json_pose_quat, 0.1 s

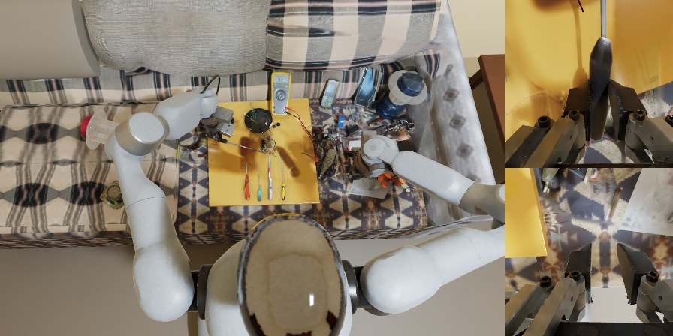R 365 -323 131, 2 -1 -100, -6 -100 0, 24. L 561 166 72, -4 -9 -99, -94 35 1, 18. Camera 17 45 1333, 32 -1 -95, -3 -100 0
{"right": {"position": [0.365, -0.323, 0.131], "rotation": [0.002, 1.000, -0.028, 0.011], "gripper": 0.024}, "left": {"position": [0.561, 0.166, 0.072], "rotation": [0.044, 0.569, -0.820, 0.027], "gripper": 0.018}}

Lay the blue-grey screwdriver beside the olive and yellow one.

{"right": {"rotation": [0.003, 1.000, -0.028, 0.011]}, "left": {"position": [0.563, 0.166, 0.073], "rotation": [0.043, 0.569, -0.821, 0.028], "gripper": 0.000}}
